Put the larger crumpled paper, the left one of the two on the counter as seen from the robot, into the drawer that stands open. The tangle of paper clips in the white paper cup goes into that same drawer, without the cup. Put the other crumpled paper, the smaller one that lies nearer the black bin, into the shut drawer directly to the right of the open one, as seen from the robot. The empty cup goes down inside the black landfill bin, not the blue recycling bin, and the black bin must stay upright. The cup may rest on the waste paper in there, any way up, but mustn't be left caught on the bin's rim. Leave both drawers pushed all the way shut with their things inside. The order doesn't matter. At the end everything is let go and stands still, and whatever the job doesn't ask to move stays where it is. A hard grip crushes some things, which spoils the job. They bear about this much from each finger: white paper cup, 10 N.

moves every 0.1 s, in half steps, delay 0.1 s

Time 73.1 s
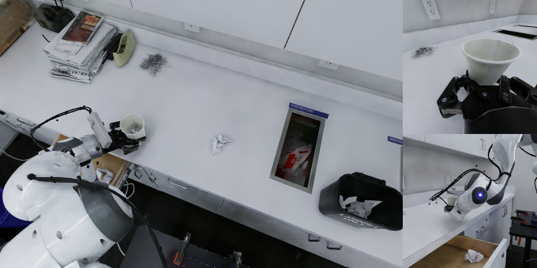C565 R435703353576540551553506415069e442596250

R429418437489530545500
R449444452490522531500
R473468469492514515500
R494492483494508503500
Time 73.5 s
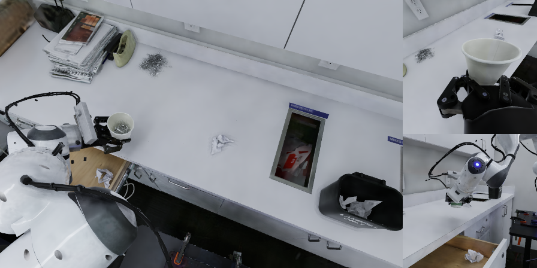C565 R425690346571558540539514409069e446587246

R503508488494506499500
R505510491494504499500
R503508492494504499500
R500504496
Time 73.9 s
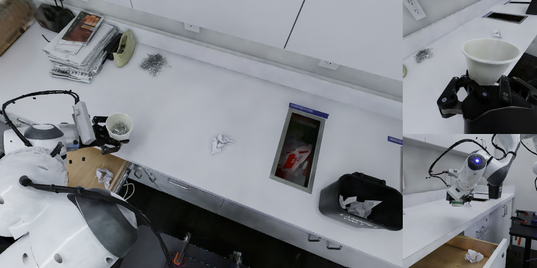C565 R425691345571559538538514409069e447586245

hold
R496502504
R495500506
R495500506
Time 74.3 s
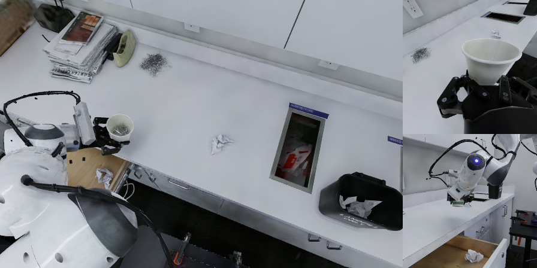C565 R426691344572559537537512408069e447586246

R495500506
R498500504
hold
hold
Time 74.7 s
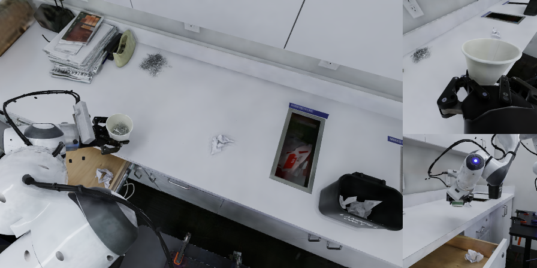C565 R425691344572559537537512408069e447587246

hold
hold
R470504495499506510500
R441506489498514520500
R425508489497516524500
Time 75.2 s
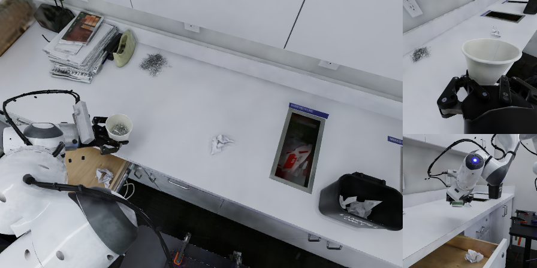C565 R423692344571561535536512407069e446587246

R415508490499520528500
R410512492499522530500
R416514494501524528500
R414516494501526528500
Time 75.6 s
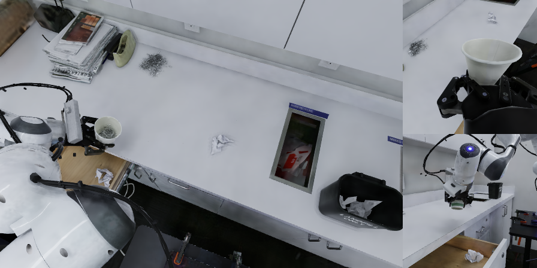C565 R411692341564572527526513404069e444590247

R410518492501526530500
R416518492501526528500
R417520490501526530500
R413522490501528530500
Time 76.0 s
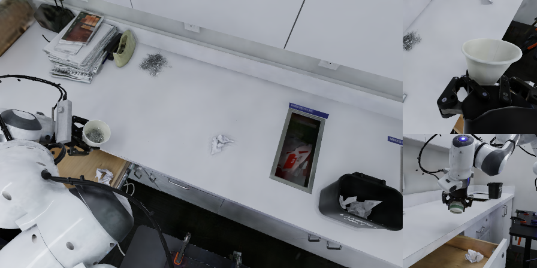C565 R398694338555582519513514402069e442594249

R421522491501526528500
R417526488503526530500
R413530486502528532500
R421530489503526530500
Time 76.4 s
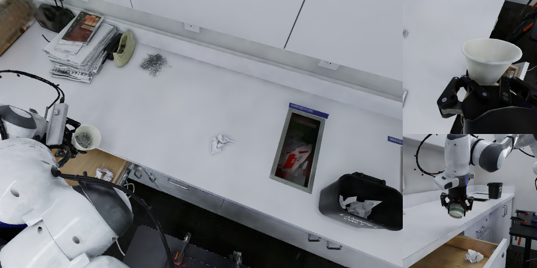C565 R386697335544589511500512401069e441598251

R419532491502526532500
R413534490502528534500
R421532491503526530500
R419534489502526532500
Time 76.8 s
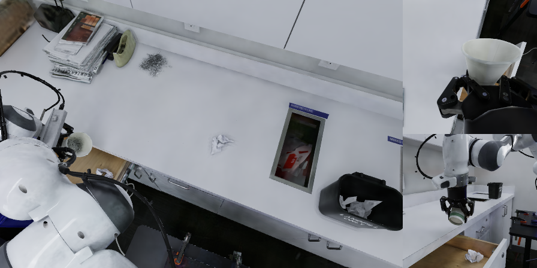C565 R374701332531595505487510401069e441601253

R413534486502528534500
R421530487501526530500
R423538487502524532500
R421546489504524535500
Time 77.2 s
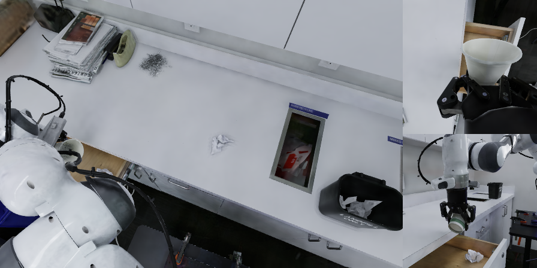C565 R363705329516599501475505403069e441603254

R437544491505520531500
R447558490506518533500
R451570492508516535500
R463564492508514531500
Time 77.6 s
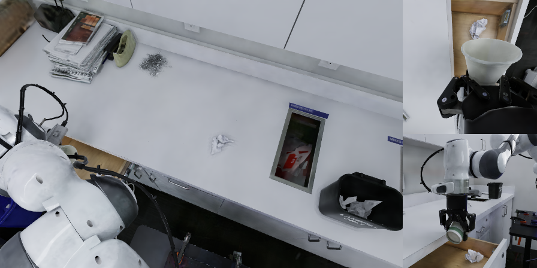C565 R352712329499600502467501406069e441606256

R471572493508510531500
R474578495512508534500
R476576495512506534500
R478584495514506536500
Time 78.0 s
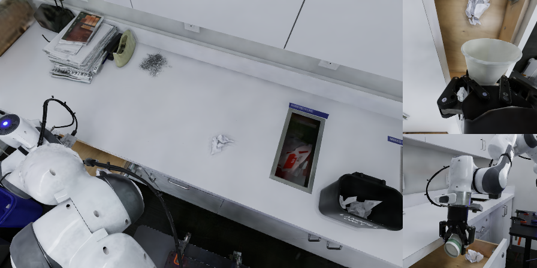C565 R346722330482598507464500407069e443609259

R476586497516504538500
R478570495514502532500
R480554496516500534500
R478538497518498538500
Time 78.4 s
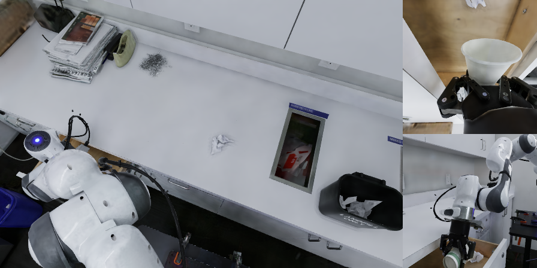C565 R343735331466593514461499408069e444616262

R480520498519496540500
R482510496519496540500
R485504494519496542500
R483500492519496542500
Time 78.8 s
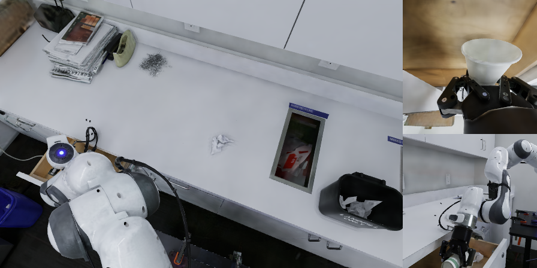C565 R340739333448583522461499408069e447624266

R481498490519496542500
R481500490521496543500
R485500488516496532500
R489498489512498521500
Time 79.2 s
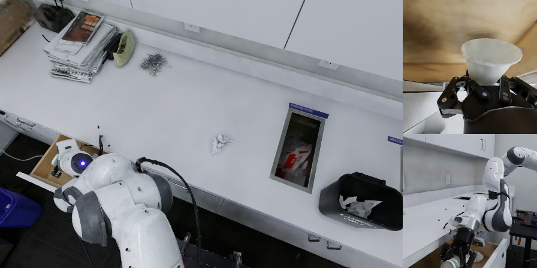C565 R338739333433569528461499408069e453633270

R489494489507498511500
R485490488505496507500
R490468483499496490500
R498452480491496473500
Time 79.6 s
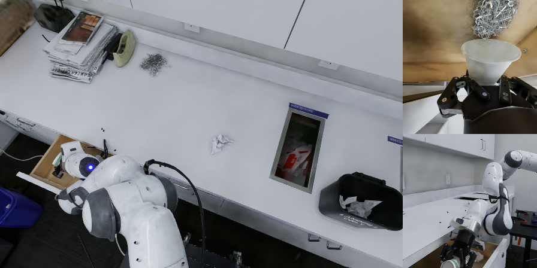C565 R337739334430565530460499408069e455636271

R511434477485496458500
R523414476480498447500
R541396475479500441500
R558390472479504439500
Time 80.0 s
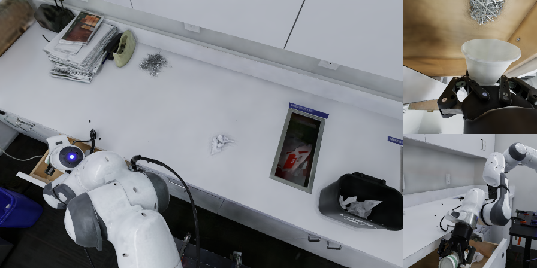C565 R334731333440576522464499407069e451625268

R568392470479506439500
R572396468479508441500
R570400470481508441500
R563402475480508443500
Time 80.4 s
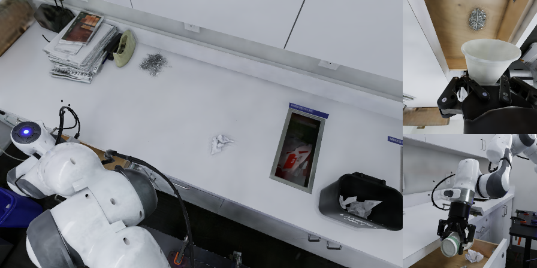C565 R341713330467594511465498406069e448605260

R544432483489508458500
R525462489495508475500
R517494492497508488500
R515510494499506492500
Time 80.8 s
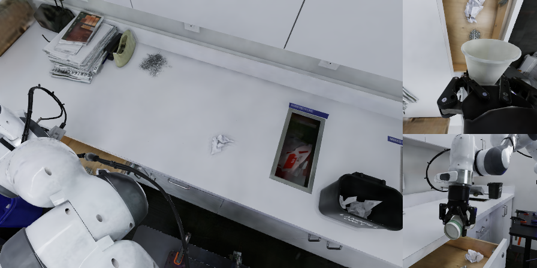C565 R345703328481598507465499406069e447599256

R515512496499506494500
R511510495499506494500
R507506495500506496500
R503500494
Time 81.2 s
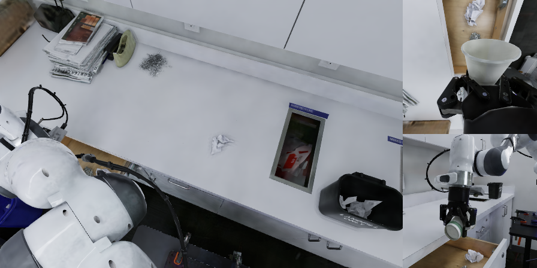C565 R346704328483598506463500407069e446599256

R502496496
R502494498
R504494500
R504494500
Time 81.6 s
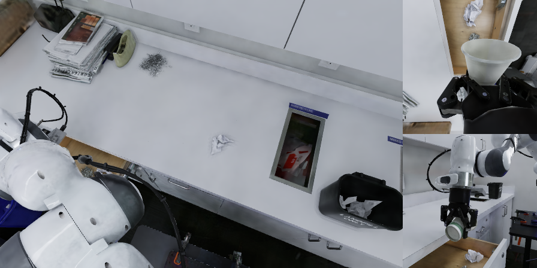C565 R346705328484599507462500408069e445599255

R504496498
R502500496
R502502496
R502502496
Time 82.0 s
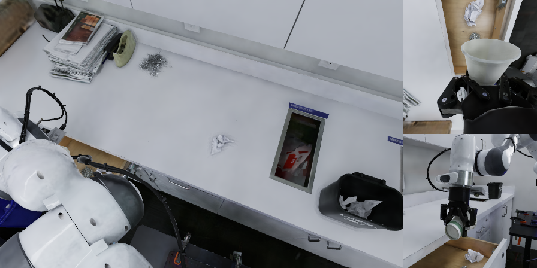C565 R346704328484599507462500408069e445599255

hold
hold
hold
hold
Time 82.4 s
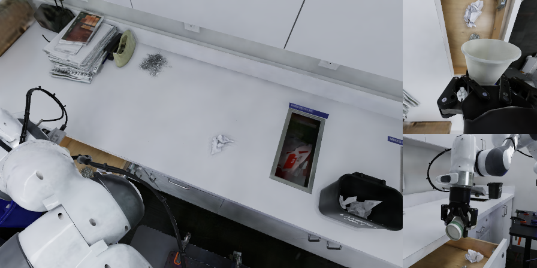C565 R346704328485599507462500408069e446598255

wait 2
R530496503498500500500
R560492507
R586488508498500498500
R574488505
R577486499498494498500
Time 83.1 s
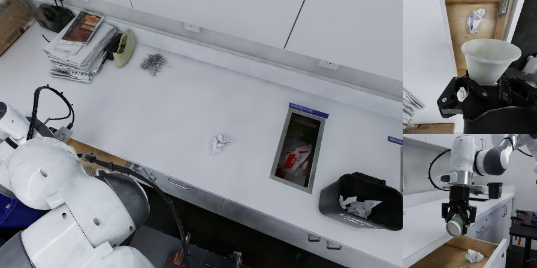C565 R356704330486599506459500409069e450594255

R577484495498494498500
R585484494498494498500
R567484494498492500500
R569484494498492500500
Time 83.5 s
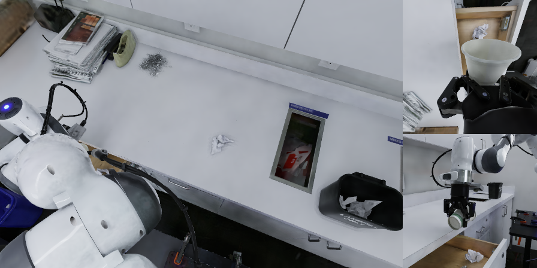C565 R367702331489599506459501409069e455589254

R571484492498492500500
R579482493498492500500
R561484493498492502500
R563482495500492502500
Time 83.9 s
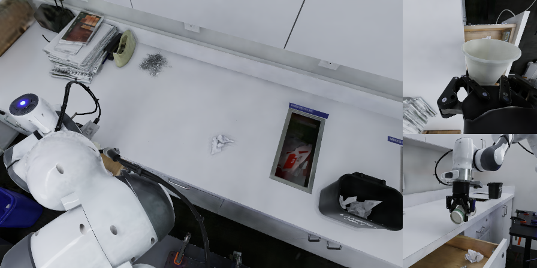C565 R380701331491599505459500409069e461584252

R567482496500492502500
R575482497500492500500
R559482497500492500500
R561482497500492500500
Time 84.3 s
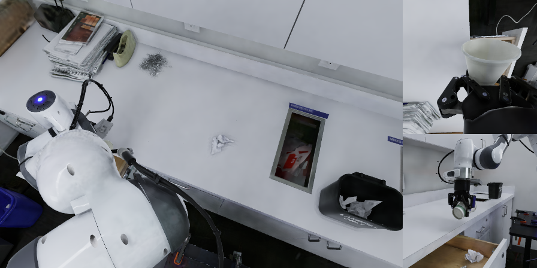C565 R392699332492600504459500409069e466580249

R563480497498492502500
R573480498498492502500
R557482498500492502500
R559480499500492500500
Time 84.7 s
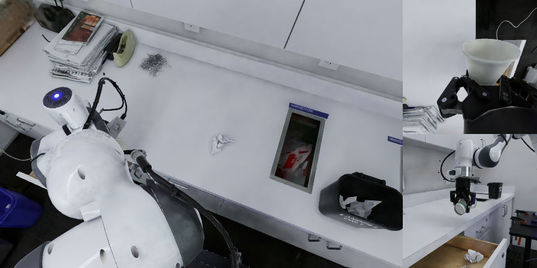C565 R404698333493600503458500409069e471576247

R561480499500492500500
R568478500498490500500
R554482500498490500500
R558480501498492500500
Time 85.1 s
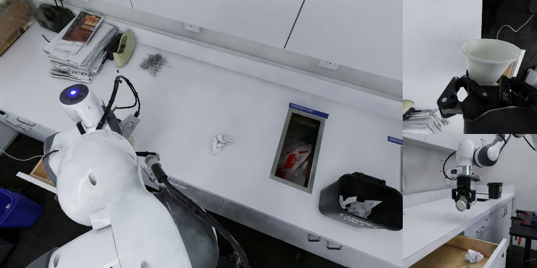C565 R417696333495600503458500409069e475573243

R563480499498492500500
R573478498498492498500
R559480499498490498500
R561478497498490498500
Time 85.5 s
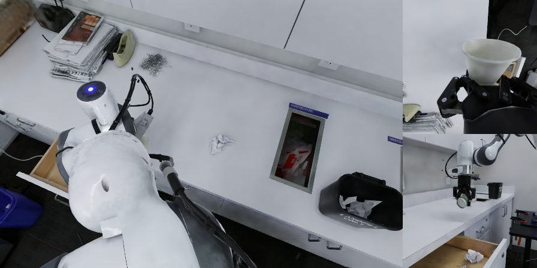C565 R427695334496600503458501409069e478570241

R565478495496490500500
R577476497496492500500
R561480497498492500500
R563478497498492500500
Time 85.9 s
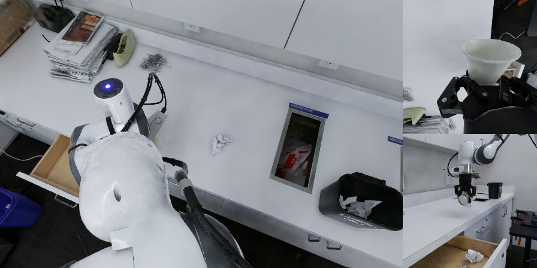C565 R440693334497600502457500410069e481568238

R565478495498490500500
R575476497498490500500
R561478497498490500500
R563478495498490500500
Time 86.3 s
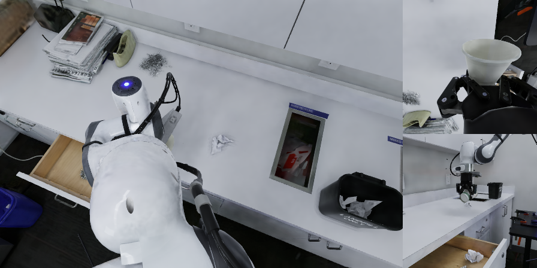C565 R450691334497600502457500410069e484566235

R565476493498490500500
R575476493498490500500
R559478495500492500500
R561476495500492502500
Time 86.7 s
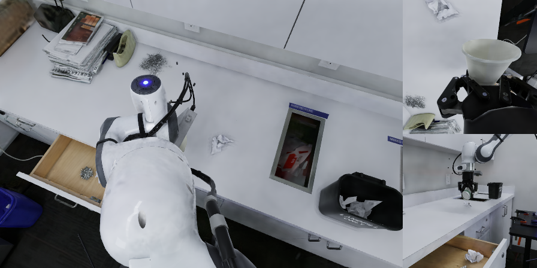C565 R462689333497600502457500410069e486564231

R563476493500490502500
R573474492500490502500
R557478494500490502500
R559476493500490502500
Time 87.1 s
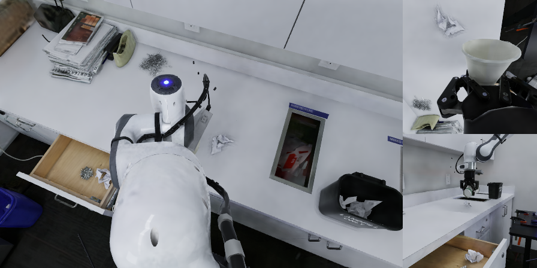C565 R474687332497600502457501410069e487563228

R561476491500490504500
R572474490500490504500
R557476493500490504500
R559476491500490504500
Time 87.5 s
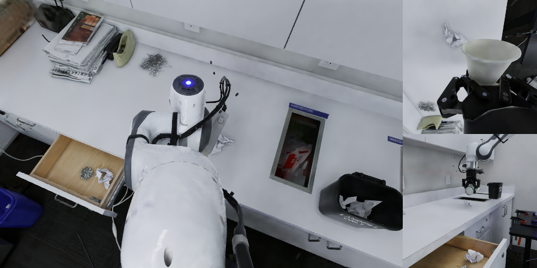C565 R486685330496600503457501410069e489562225

R561474491500490504500
R572474488500490504500
R555476492500490504500
R557476493500490504500
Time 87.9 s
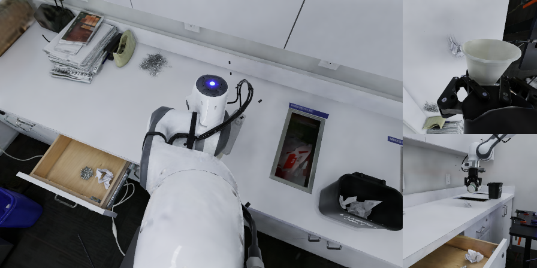C565 R497683328494600503456500410069e490561222

R561476491502490504500
R572474490501490506500
R557478493502490504500
R559476493500490504500
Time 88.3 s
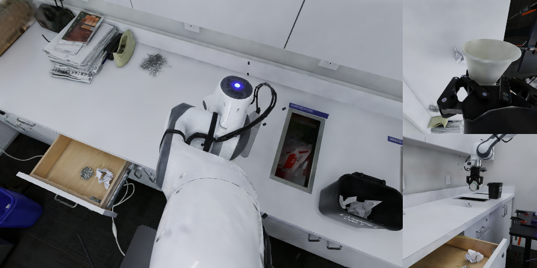C565 R510680325493600504456501410069e492560219

R561476493499488506500
R571474494501488506500
R558476501501490506500
R562474503501490506500
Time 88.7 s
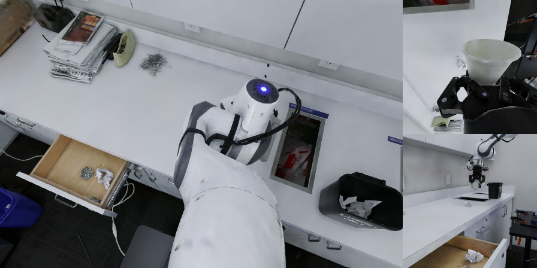C565 R520678322491600505456501410069e493560218

R564472503501490506500
R574470505501488506500
R560474507499488506500
R564474507501490506500
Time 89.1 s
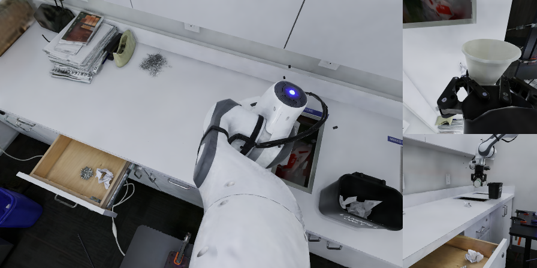C565 R531676320490599506456501410069e495559217

R567476510501490506500
R578476507501490506500
R563482511499488506500
R567484514499488508500
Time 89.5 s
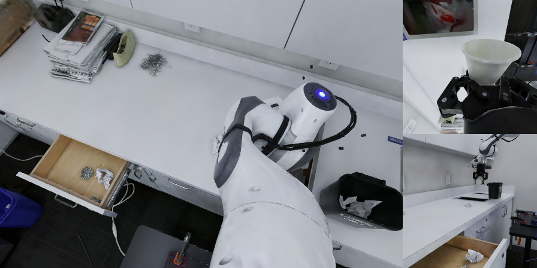C565 R542672317489599507456501410069e497560216

R573486514501488508500
R585486514501490508500
R571490516501490508500
R571490512501490508500
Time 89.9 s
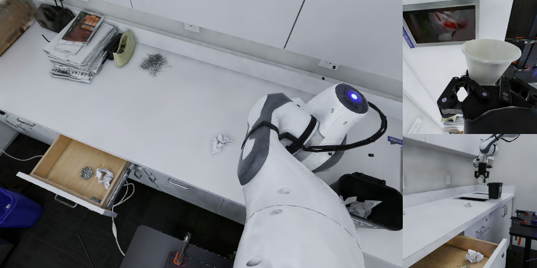C565 R553669314487599508456501410069e500560217

R573490510501488508500
R584488506501488510500
R567490510501490508500
R572494506501490508500
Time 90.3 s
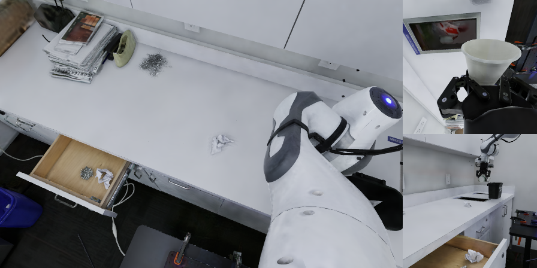C565 R565667311484598509455501410069e504562218

R574496501503490510500
R583494495503488510500
R566496502503488508500
R569498496503488510500
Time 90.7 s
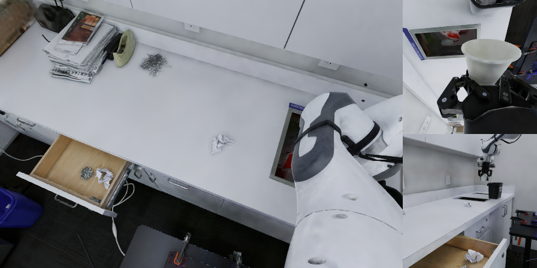C565 R574666307482598510455501410069e508563219

R569500492503490510500
R578500485505490513500
R565502493503490510500
R566504487505488511500
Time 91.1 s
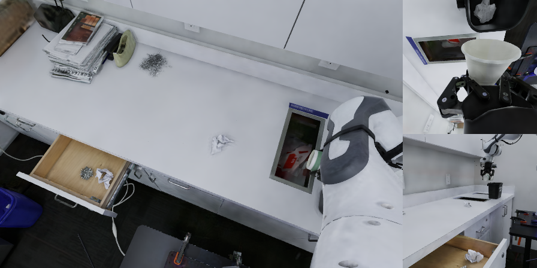C565 R584665302478597511455500411069e512564220

R568506484505488511500
R575506474505488513500
R562506483505490511500
R565508479505490513500
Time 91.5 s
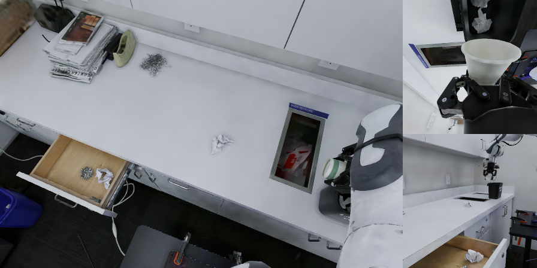C565 R593665295475596513455500410069e517567220

R567508478505490513500
R574508472507488513500
R565508479505488511500
R560510483505488511500
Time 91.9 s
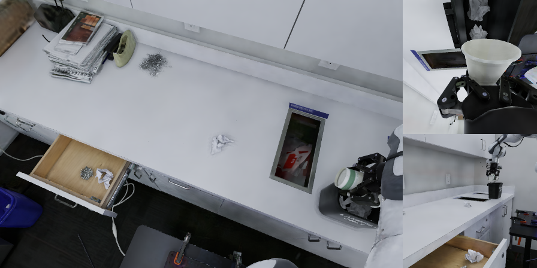C565 R601665288471594514455500411069e522569220

R552510490505490511500
R547510495505490509500
R543508497505490509500
R538508500505488507500
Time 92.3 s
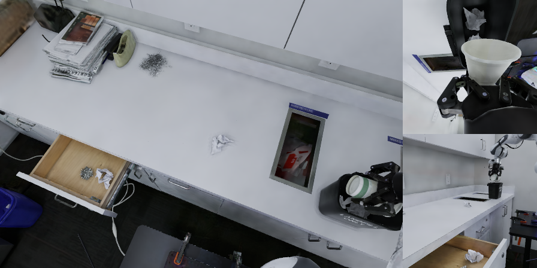C565 R608666283467593516455499411069e527572220

R532508502505488507500
R530508505503490506500
R526508505503490506500
R526508505503490506500
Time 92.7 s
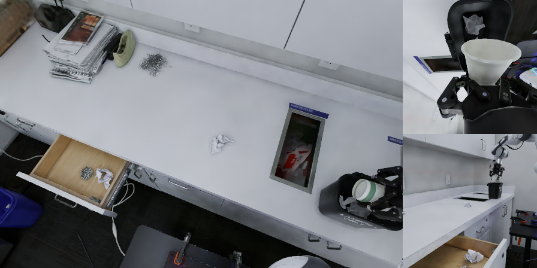C565 R611666281466593516455499410069e530574220

R526508505503490506500
R523508507504490504500
R519508510504490504500
R513508514504490504500
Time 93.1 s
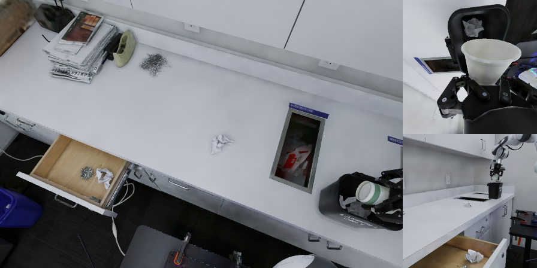C565 R614666279465592517455499411069e532575220

R511508513504490504500
R511508513504490502500
R511508513504490502500
R511506513504492502500
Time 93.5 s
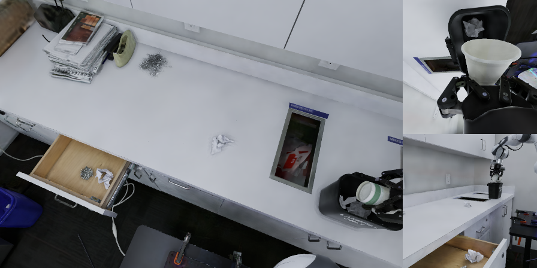C565 R613666279464592516457499410069e533576220

R511502511502494500500
R509496509
R505492507
R502492502
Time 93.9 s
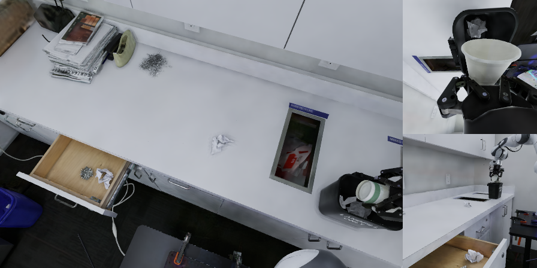C565 R615668281463591516459500409069e535578221

R498496500
R496500498
R496502496
R496502496
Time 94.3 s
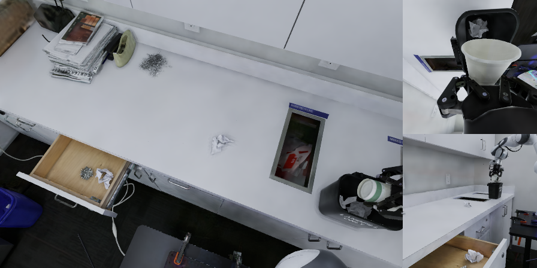C565 R615667281463591517460500408069e535579221

R496502496
R496502496
R496502496
R496502496
R496502496
R496500496
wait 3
